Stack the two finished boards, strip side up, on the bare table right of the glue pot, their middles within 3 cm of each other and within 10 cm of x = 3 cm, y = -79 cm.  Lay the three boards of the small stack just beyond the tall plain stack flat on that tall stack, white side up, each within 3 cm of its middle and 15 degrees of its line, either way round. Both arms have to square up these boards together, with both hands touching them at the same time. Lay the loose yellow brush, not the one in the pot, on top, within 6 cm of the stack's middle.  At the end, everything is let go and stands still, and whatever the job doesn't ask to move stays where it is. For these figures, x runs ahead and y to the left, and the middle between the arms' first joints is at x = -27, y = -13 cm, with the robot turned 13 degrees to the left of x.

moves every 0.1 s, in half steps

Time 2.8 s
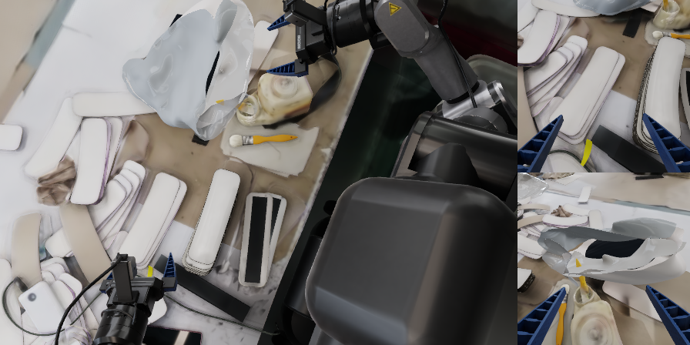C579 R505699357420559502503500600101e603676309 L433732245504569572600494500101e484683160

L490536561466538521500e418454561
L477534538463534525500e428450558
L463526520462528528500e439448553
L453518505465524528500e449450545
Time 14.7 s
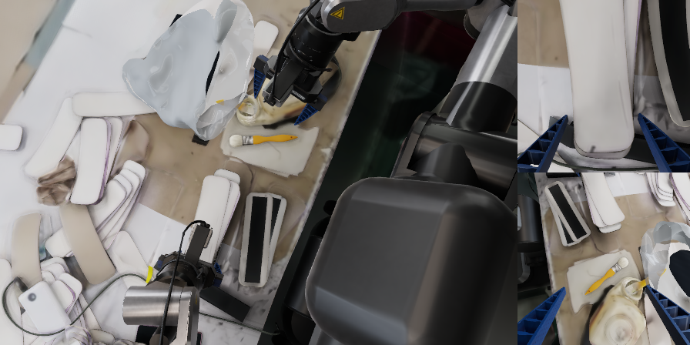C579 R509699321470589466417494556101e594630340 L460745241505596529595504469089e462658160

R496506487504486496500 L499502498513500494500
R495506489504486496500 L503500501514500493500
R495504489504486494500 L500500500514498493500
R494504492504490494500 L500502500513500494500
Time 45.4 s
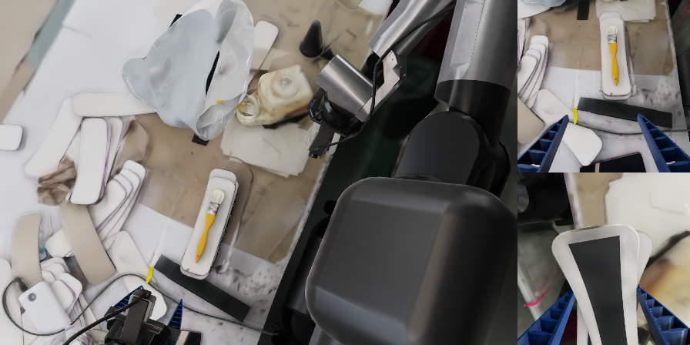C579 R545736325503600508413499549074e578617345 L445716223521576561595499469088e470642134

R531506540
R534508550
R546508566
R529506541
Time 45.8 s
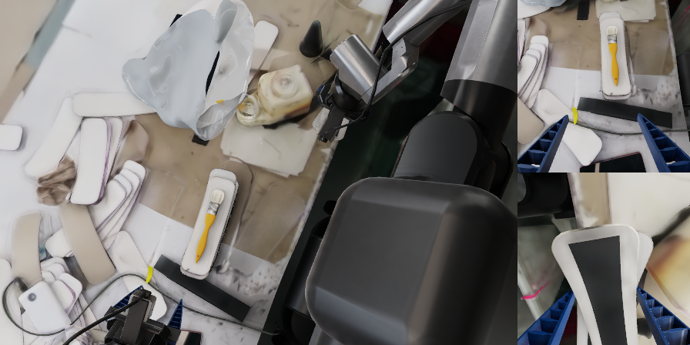C579 R551738335503600508413499549074e583613343 L445716223521576561595499469088e470642134

R529506541
R533508553
R545508569
R529504541
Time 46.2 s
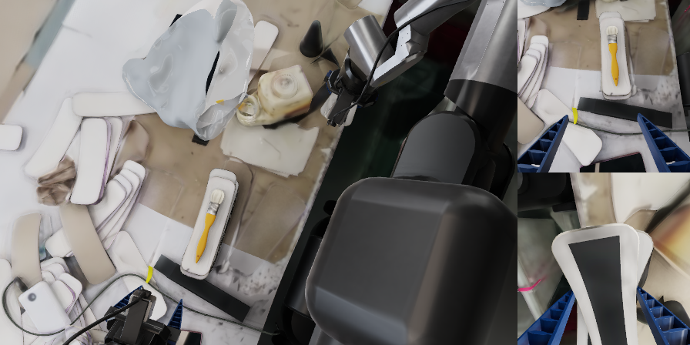C579 R557739344504600508413499549074e586611341 L445716223521576561595499469088e470642134

R528504542
R528508556
R538508573
R524506544
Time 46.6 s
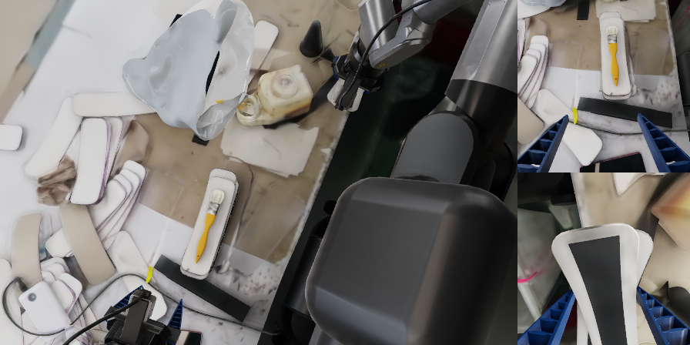C579 R562740355504600508413499549074e587610341 L445716223521576561595499469088e470642134

R522506545
R522508558500504500490
R529508573502506499490
R518506545
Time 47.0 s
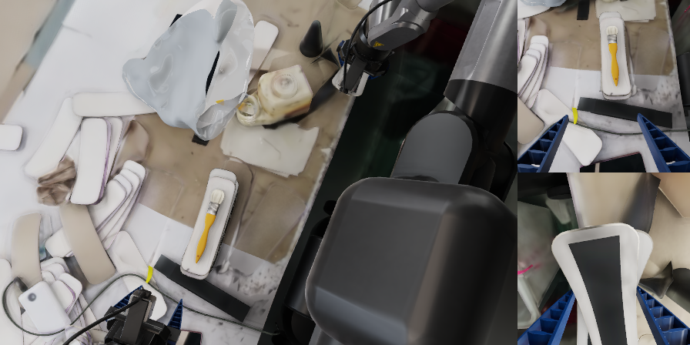C579 R566741365504600508414499550074e586612342 L445716223521576561595499469088e470642134

R516506546501504497490
R516508559499506498490
R519508575502508499490
R513506545
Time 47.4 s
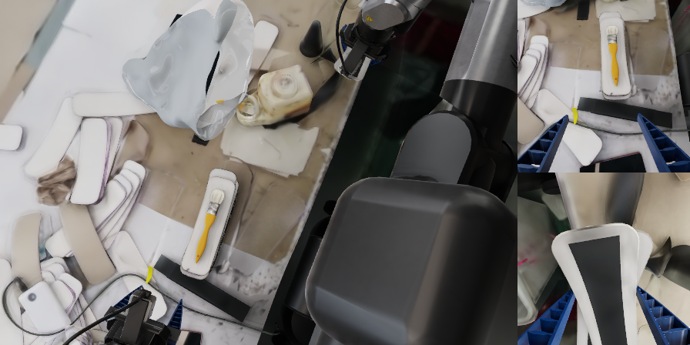C579 R568742377504600507415499553074e584615343 L445716223521576561595499469088e470642134

R513508545
R513510558499504498490
R515508575502506499490
R507506546e497528504
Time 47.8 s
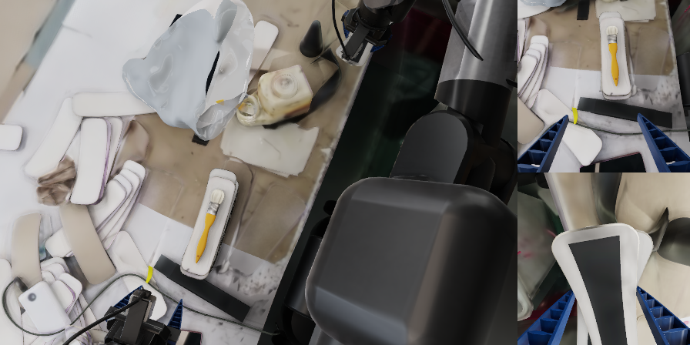C579 R570744388504600507417500555074e580621345 L445716223521576561595499469088e470642134

R509514545502504499490e496538504
R511524555499506498490
R513524558502506499490
R506534539
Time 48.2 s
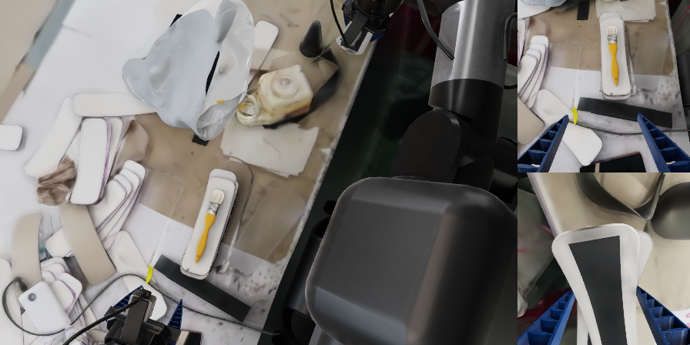C579 R572748398505600508418500557074e578632345 L445716223521576561595499469088e470642134

R506544521
R503552505
R503552501
R502538499
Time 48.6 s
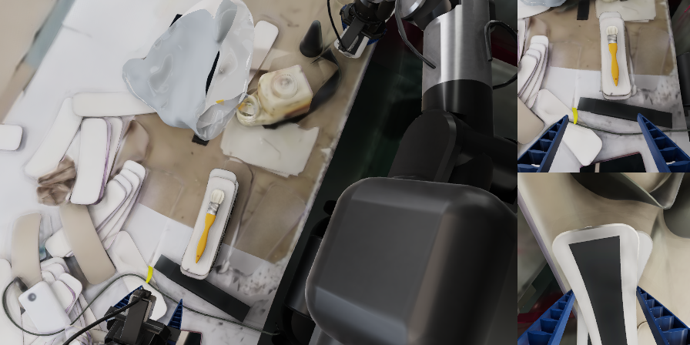C579 R572758399505600508418500558074e574643344 L445716223521576561595499469088e470642134

R500524500
R501510502
R500504500
R500500500500500500517
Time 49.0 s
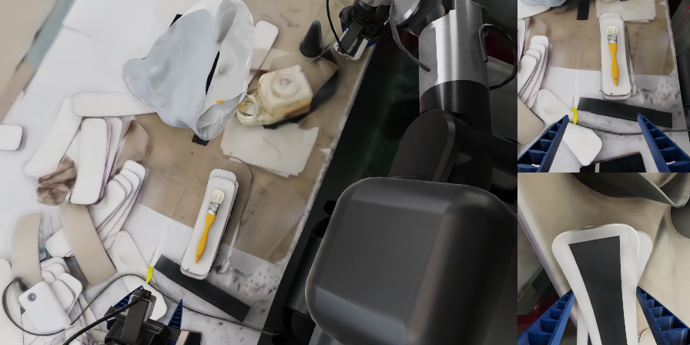C579 R572760400505600508418500558074e573647343 L445716223521576561595499469088e470642134

R500502500500500500517
R500502500500500500514
hold
hold
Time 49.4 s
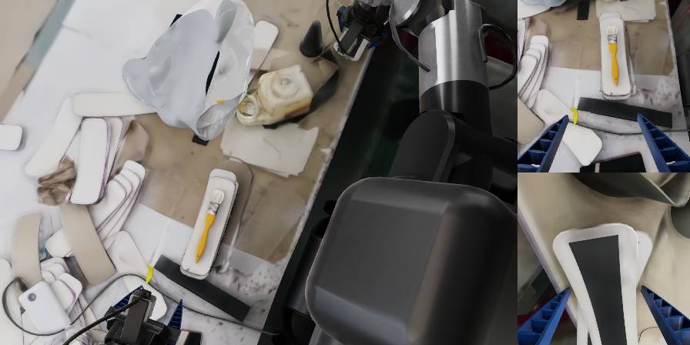C579 R572760400505600508418500558089e574645343 L445716223521576561595499469088e470642134

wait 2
R500452500
R500404500
R501378506
R498382501
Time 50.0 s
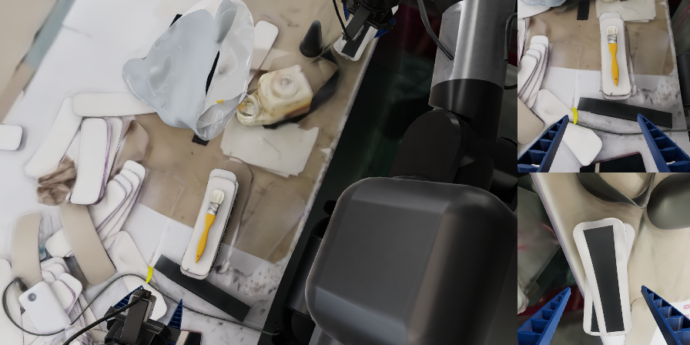C579 R573742399505600508418500558089e578629345 L445716223521576561595499469088e470642134

R498432501
R497478504
R500502496
hold
